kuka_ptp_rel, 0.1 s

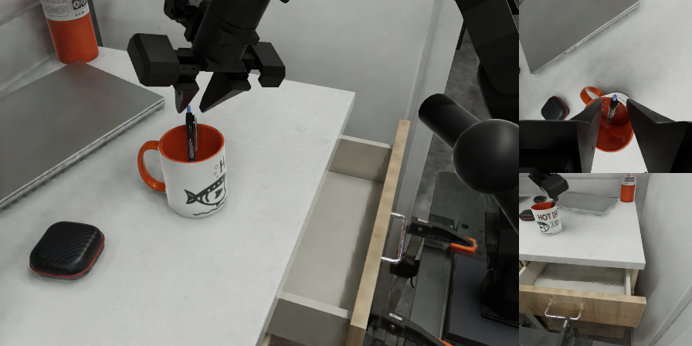R joints 3 110 117 -72 0 43, 446 22 309, 43 2 -90, -58 -76 -29, 30. Camera 172 477 644, 28 -70 -65, -93 -37 0

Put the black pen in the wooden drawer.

PTP_REL {A1 -0.08, A2 0.08, A3 -0.67, A4 0.82, A5 -0.14, A6 -0.17}
GRIP(28.4)
